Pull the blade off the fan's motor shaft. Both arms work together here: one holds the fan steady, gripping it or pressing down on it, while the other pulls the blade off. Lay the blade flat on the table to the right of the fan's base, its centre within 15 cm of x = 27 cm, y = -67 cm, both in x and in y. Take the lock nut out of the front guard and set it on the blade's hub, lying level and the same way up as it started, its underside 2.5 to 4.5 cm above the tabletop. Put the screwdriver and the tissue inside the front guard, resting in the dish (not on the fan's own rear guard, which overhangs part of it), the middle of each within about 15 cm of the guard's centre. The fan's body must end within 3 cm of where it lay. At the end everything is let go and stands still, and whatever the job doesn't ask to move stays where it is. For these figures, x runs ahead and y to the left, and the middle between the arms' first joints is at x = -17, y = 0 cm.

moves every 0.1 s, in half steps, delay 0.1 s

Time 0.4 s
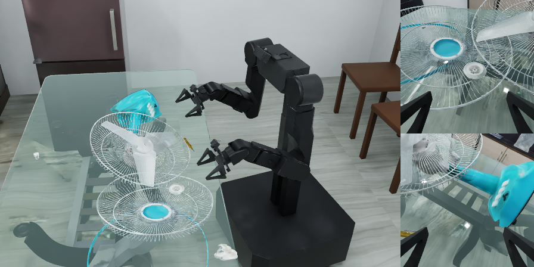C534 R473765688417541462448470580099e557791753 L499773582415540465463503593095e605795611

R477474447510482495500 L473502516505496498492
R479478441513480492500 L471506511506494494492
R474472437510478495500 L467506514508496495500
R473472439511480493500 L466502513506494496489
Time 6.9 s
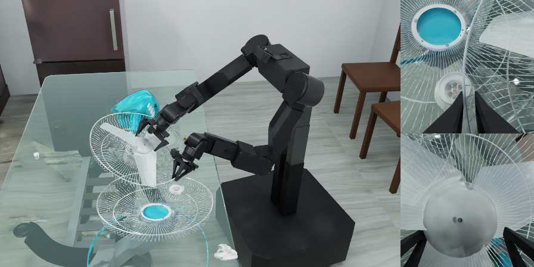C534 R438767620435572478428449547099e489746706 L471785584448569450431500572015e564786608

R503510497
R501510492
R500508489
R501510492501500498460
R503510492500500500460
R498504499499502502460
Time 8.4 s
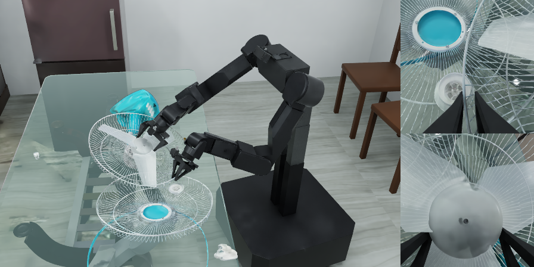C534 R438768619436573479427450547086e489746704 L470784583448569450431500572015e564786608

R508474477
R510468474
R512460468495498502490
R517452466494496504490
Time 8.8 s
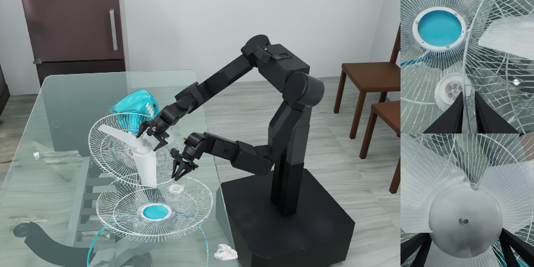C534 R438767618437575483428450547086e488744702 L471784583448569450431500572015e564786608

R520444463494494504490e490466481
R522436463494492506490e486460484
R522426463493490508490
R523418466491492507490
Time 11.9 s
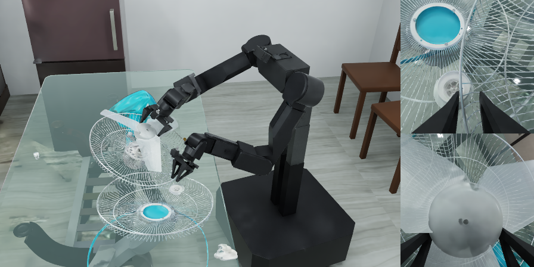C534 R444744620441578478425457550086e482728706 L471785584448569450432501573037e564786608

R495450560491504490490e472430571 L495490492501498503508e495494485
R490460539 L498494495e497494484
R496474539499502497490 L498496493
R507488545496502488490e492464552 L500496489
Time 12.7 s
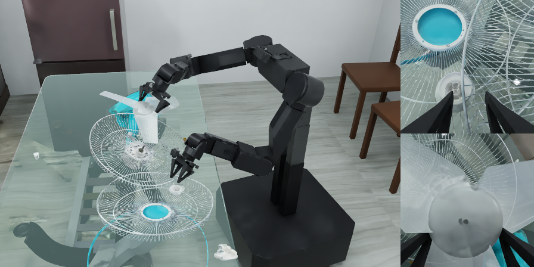C534 R443734639451584474422472556086e478715728 L471785583449570450431501572041e564786606

R492476576498506495490 L512474507499510502500e513498477
R488488555496506494490 L511474506499506504500
R496494545494504494490 L509474503496508505500
R505500551491502488490e511476559 L510478508499512504500
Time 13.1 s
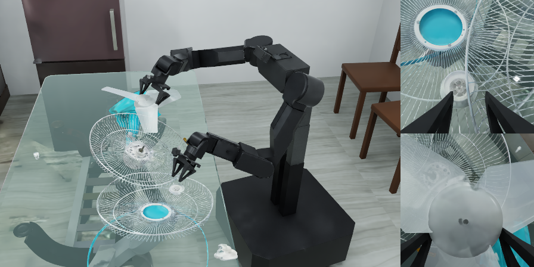C534 R442731651454585475423476559086e479711739 L473782584447570452435501576041e566785602

R499502572492504487490e516470578 L516472504499512504500
R482496568503508499490 L513478500499508504500
R491496550496506494490 L512482502501512504507
R505500546493500489490 L513488505502516501507
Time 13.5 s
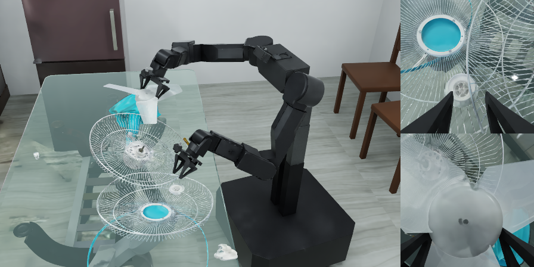C534 R442732663460588473423484562086e482707751 L473778584442569458441500581044e567785599

R498500571493504489490e526478569 L519482494497514501500e524504485
R488504562495508492490e522468557 L514486497499510502500e518506498
R489502560501506496490 L514490497503508503500
R500500553495502490490 L514494497503512503500
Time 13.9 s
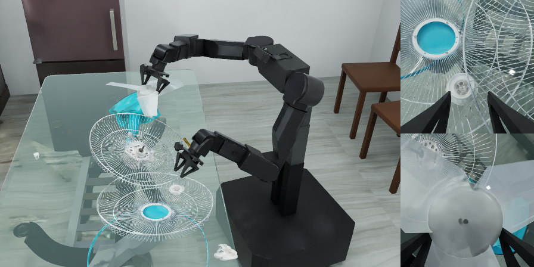C534 R442731675467590470423493563086e487703763 L475777584438570464451501587047e571785596

R496500569493506489490 L517490489499514504500
R487502559495508492490e526476546 L515492488499508502500
R492506552498506495490e527472542 L512490490499508502506
R491504565504506499490 L510490495501514503506
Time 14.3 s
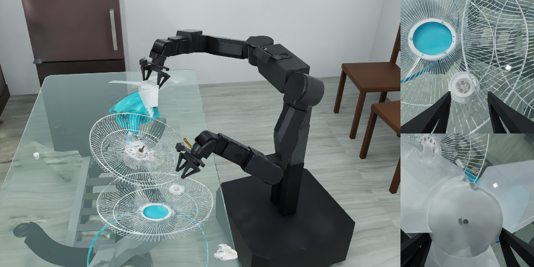C534 R442732687471590469425499566086e493701772 L476777583435571471459501591051e574784592

R491500578498508499490 L516488486499512504500
R492500559498508499490 L515490488499506504500
R495500549e526484533 L513494494499510502500
R499502551498502499490e530482534 L511494498501516503500
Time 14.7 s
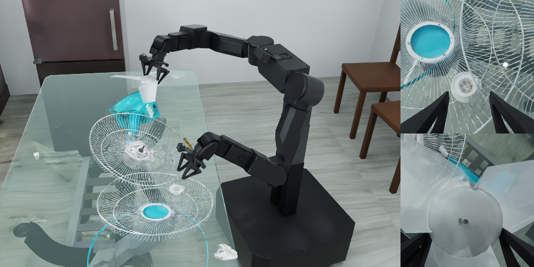C534 R441731698471590468426500568086e499699781 L477776583433570477468500595052e577783587

R492500580502508501490 L515490482497512501500
R491504561501508498490 L514492486499506502500e520488467
R492504552500508500490 L511492493499508502506e519486466
R495504556500504500490 L510490497497516501506
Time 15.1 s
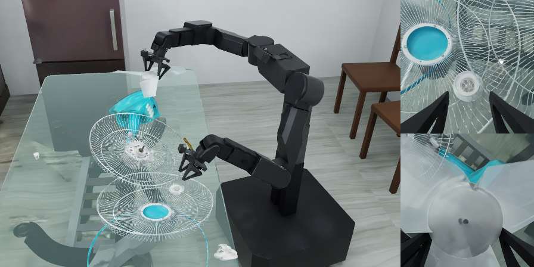C534 R441731710469590470428499569086e505697787 L479776579432571482475500597056e580781582

R492504580499508497490 L509488499499518502500
R490504564499510497490 L508490496497510503500
R485504558498510499490e526490522 L509488493497508503500
R491504561500506500490e530490524 L508488496499514502500e519480466
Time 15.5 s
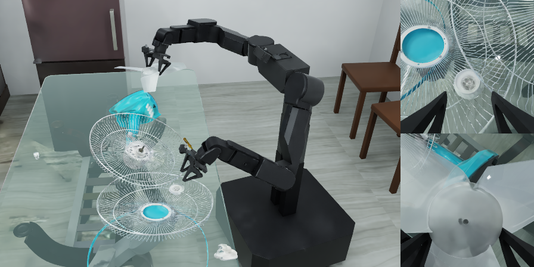C534 R441731721469590469430500571086e512696793 L480776580430571490485500599058e583778576

R490502586503512499490 L510486489499514504500e524474458
R486504567501512498490 L510494489496510501500
R487502559498510499490 L506496502499512502507
R490502564498506499490 L504496506502518501507
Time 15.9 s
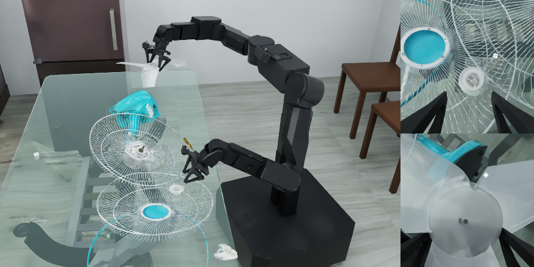C534 R441731732468590471432499573086e517696797 L481775579429570497495499600062e587775571

R490504586501510498490 L508498490498514499500
R487504570501512498490 L505496487497508501500
R489504560498510499490 L502498490500508500500e510478474
R491504565498506499490 L502498490500512500500e512474468
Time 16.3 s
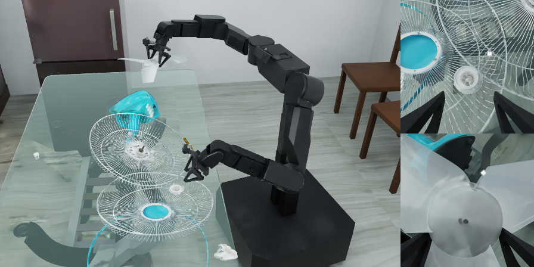C534 R440731744467590472434499575086e523696801 L482774578428570503504499600064e589772567

R490504588498512499490 L504500482494514498500
R489504571499514497490 L503504492499510497500
R490510562499510497490 L501506496501510498506
R492514563500506500490 L501504496500514500506
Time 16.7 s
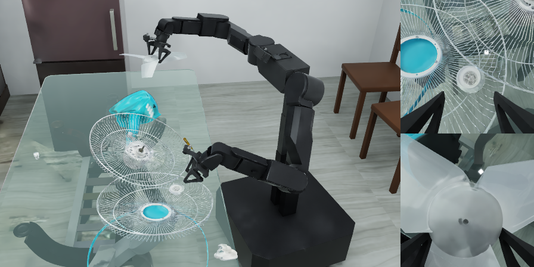C534 R439731756466590473437499577086e527696803 L483774577429570510514500599067e590768563

R490518586501512498490 L504506489498514499500
R493518572501512496490 L503506491499508497500
R491528565499512497490 L501506492499508497500
R494538564501508498490 L501504498500516500500
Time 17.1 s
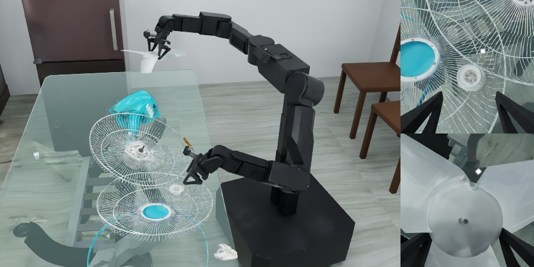C534 R438731766463589473439499580086e530696804 L483775576430570516523501597069e591765560

R497550584502512494490 L502506490500516500500
R499542568502512494490 L500506487499508497500
R498550559502512494490 L499510491499508497506
R498562552503510497490 L500508500500514500506
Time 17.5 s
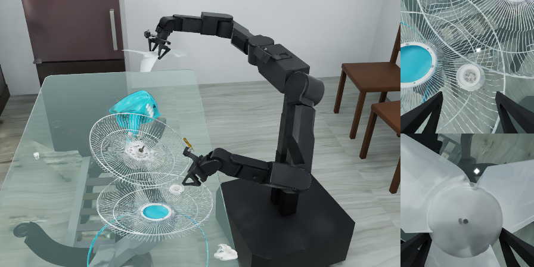C534 R437737776461588473443500582086e531696805 L483775575432570523532501595072e591763558

R501578566505514493490 L501510492501514498500
R506558555505510493490 L502508490499508497500
R503560544504510495490 L497506490499508497500
R500574530501510496490 L499508497501514498500
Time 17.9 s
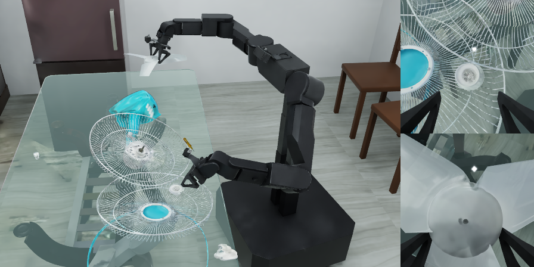C534 R436747782460588475447501585086e531696805 L483776575435570529541501591074e590760556

R507592534505510493490 L497510490501514498500
R507570532507508492490 L500510489499508497500
R508566526505506493490 L499510491499508497505
R501574522503508499490 L500510500500514500505
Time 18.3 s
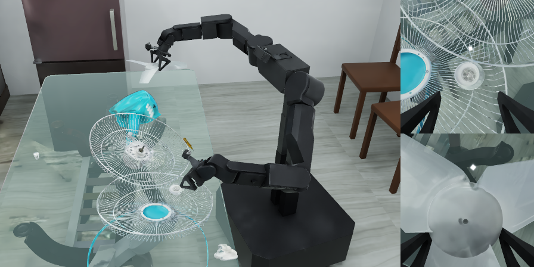C534 R436758785459588476451501587086e530697805 L483777574438570534549501587077e588757555

R504594523505508493490 L498510493501514498500
R508574518505504491490 L499510491501508496500
R502566511505504493490 L497510490501508498500
R496576505503504497490 L499510497500514500500
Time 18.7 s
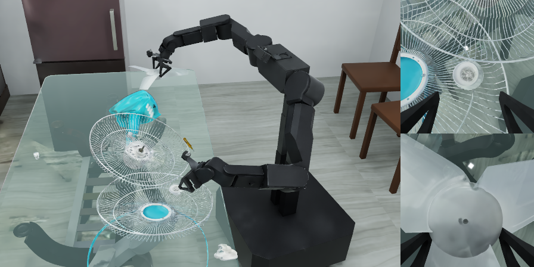C534 R437770788458588478455501589086e527699804 L483779573441570540557501582078e586755554

R500592506504504495490 L496512492501512498500
R505572508505502493490 L496508492501508498500
R504558508505502493490 L498510495501508498505
R499554508 L498510499501510498505
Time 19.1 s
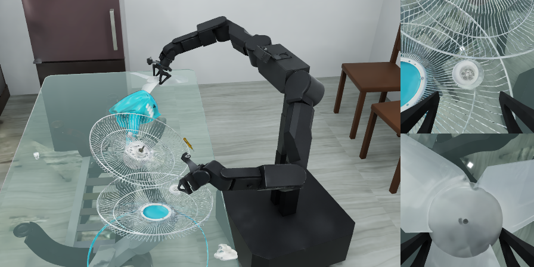C534 R437780789459589480457501590086e524701802 L483780572445571544564501577081e583753553

R501560504 L496510499501508498500
R505554504504500495490 L495506502501506498500
R504546506 L496508505501506498500
R505540504 L495506507
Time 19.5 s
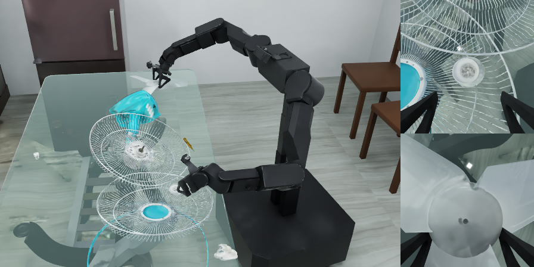C534 R437786789459589480457501590086e521702800 L483781571447571546567501575082e582752553

R503538503 L494506504502504501500
R504536501 L496506511502506501500
R503536503 L495506509
R505538504 L493506512501506498500
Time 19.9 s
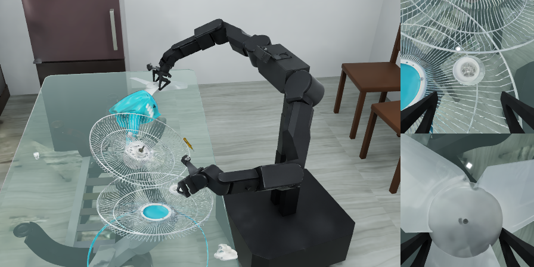C534 R436789789459589480458501591086e520704800 L483781570448571548568501573082e581751552

R505536504 L493506512501506498500
R506530502e493518495 L491504512
R504524501 L497504514
R499516502501500498515 L499504508
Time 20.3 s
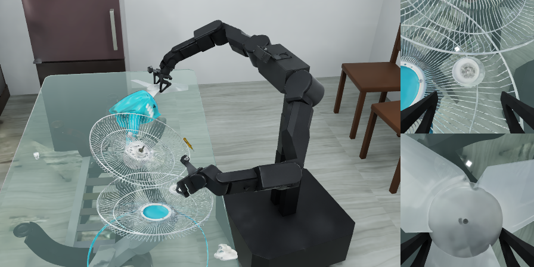C534 R438793790461590481458500591086e519705799 L482781571449571549569500572082e580751553

R496510499501500498515 L501502504
R494508498500500500514 L501502504
R496512499
R499510497
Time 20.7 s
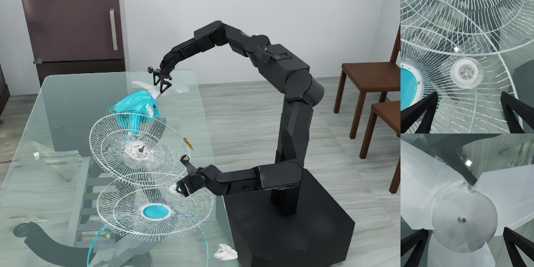C534 R437793790460590481458500591099e519705799 L482781572449571549569500572082e580751553

R503510499
R504508501
R502506501
hold
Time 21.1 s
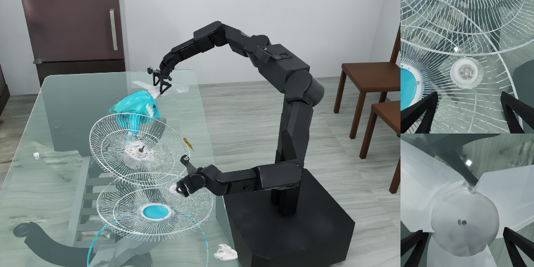C534 R437794790460590481458501591099e519706799 L482781572449571549570500572082e579751553

hold
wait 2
R507484505 L491510507
R514468507499500504500 L483522513
R521444512497500509500 L476526519
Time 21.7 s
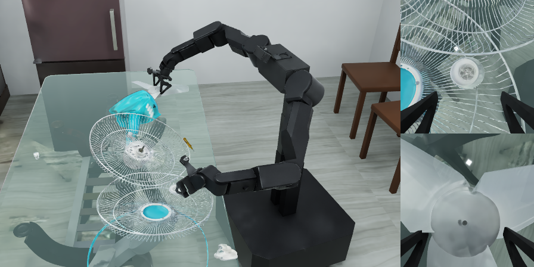C534 R439792789460590480457501590099e522704801 L480785574450571549570500572082e578752554

R530426522496502511500 L477524517
R524438521496502511500 L482514508
R514442507496500511500 L487510508
R513448500495500509500 L485510505
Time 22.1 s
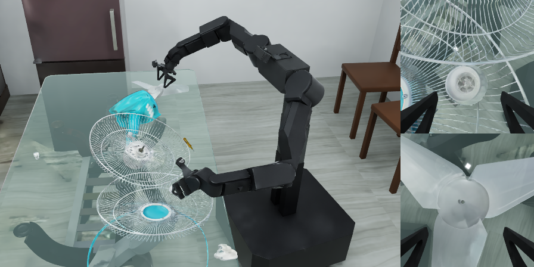C534 R443785793456588479458500591099e528700804 L477788576450571549570500572082e574754557

R512446502495500509500 L487510508
R512452513497502508500 L489508507
R510458508497502508500 L493506502
R506464502495500507500 L491506501
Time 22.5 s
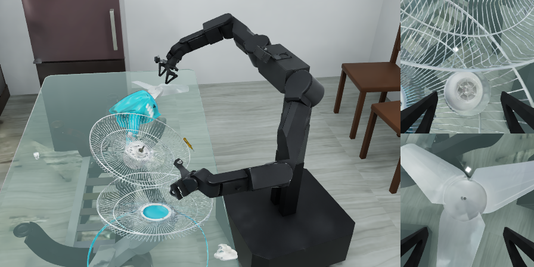C534 R445779793454586478457500590099e533697806 L475791578450571549570499572082e572755558

R506466502496500505500 L490506505
R505466508498502506500 L491506507
R506466506497502508500 L492506505
R506468506498502506500 L493508502
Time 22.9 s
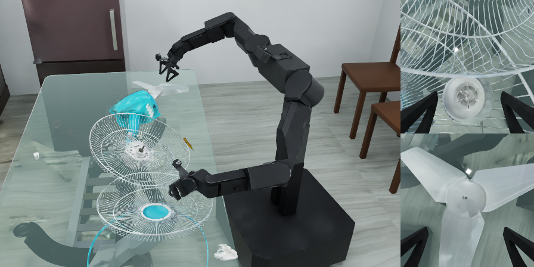C534 R447776794452585477457500590099e535696807 L473793579450571549570500572082e571756559

R505470504 L493504502
R501474503 L496500501499500502460
R501480503 L498498499499500502460
R503482503 L499496497500500500460
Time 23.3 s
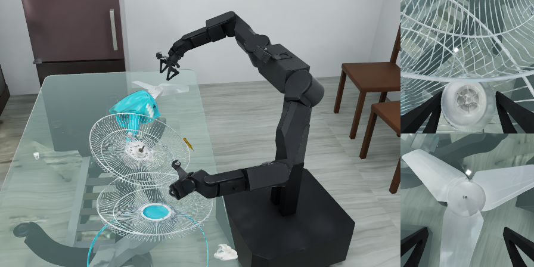C534 R447775794452585477457500590099e537695807 L473794579449571549570500572062e571756559

R501482503 L499496497500500500460
R502482505 L499496497499498502460
R502488505 L498498499499500502460
R502494501
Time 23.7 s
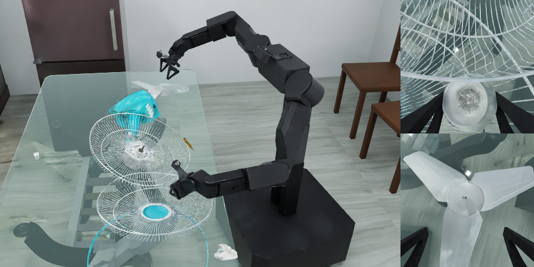C534 R447773795451584477457499591099e537695808 L473793579449571549570500572062e570756559

R499496497
hold
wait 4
L510486489
L522472480
